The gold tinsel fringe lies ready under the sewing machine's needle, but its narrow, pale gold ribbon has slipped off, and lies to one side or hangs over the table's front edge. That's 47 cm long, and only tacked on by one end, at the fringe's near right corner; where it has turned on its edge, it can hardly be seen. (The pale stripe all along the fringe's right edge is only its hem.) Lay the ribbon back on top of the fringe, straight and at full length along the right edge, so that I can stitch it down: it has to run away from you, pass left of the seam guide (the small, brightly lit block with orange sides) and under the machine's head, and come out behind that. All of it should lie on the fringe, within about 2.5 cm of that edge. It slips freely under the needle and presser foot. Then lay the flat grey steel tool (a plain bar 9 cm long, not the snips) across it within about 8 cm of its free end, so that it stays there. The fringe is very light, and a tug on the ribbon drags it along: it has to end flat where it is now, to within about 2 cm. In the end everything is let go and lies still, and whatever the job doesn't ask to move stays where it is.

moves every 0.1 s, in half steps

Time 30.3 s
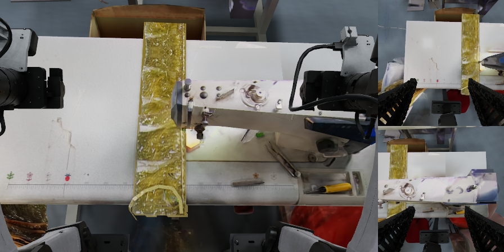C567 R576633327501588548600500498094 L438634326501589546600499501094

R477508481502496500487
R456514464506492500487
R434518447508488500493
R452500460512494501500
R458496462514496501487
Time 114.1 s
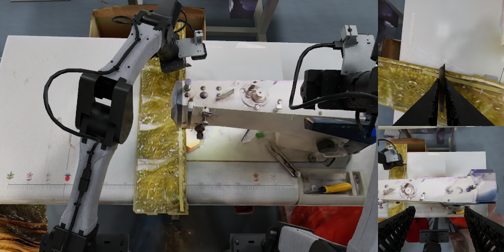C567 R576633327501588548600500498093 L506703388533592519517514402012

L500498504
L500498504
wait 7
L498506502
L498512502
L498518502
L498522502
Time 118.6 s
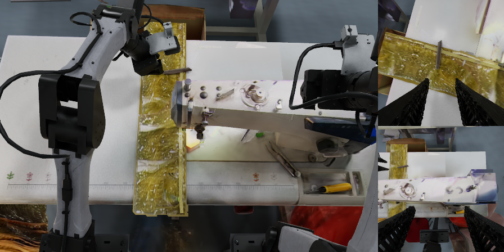C567 R576633327501588548600500498093 L489691378543589514527502404052

L424382445502496464513
L425366441508500466522
L437360435510504466516
L452362420509512468526
L458366412509514470518
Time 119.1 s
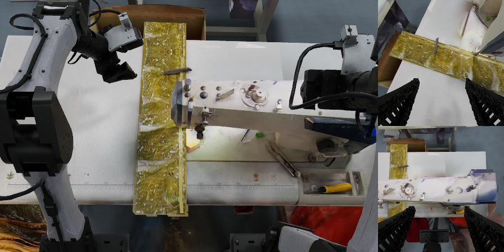C567 R576633327501588548600500498093 L472673368557580517531499405089

L477400433507514478509
L494432452505510484500
L511458470502510490500
L513466481502506492500
L511466486502504492500
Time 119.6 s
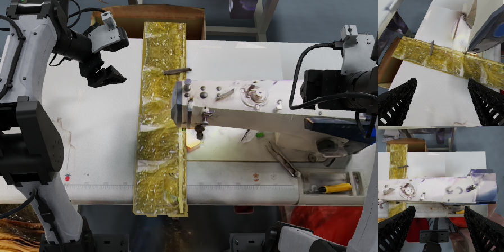C567 R576633327501588548600500498093 L469667363562577516527498404093

L511466488504504492500
L508468492504502494500
L506470496506502496500
L502474500506500498500
L500482504
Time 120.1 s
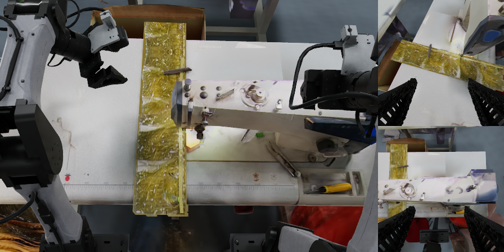C567 R576633327501588548600500498093 L470663361565575515526497403093

L500490506
L500496504
L498500504
hold
hold
hold
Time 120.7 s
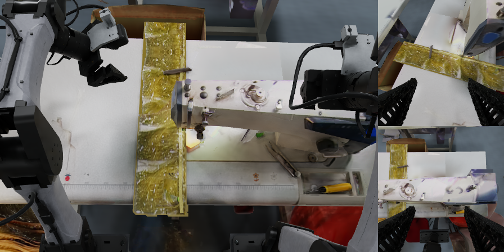C567 R576633327501588548600500498093 L470662361565575516526498403093

hold
hold
hold
hold
hold
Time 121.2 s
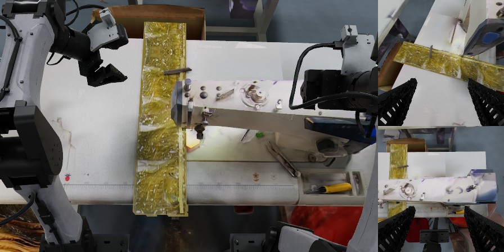C567 R576633327501588548600500498093 L470662361565575516526498403093

hold
hold
hold
hold
hold
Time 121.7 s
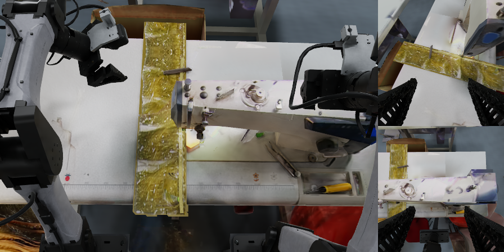C567 R576633327501588548600500498093 L470662361565575516526498403093

done
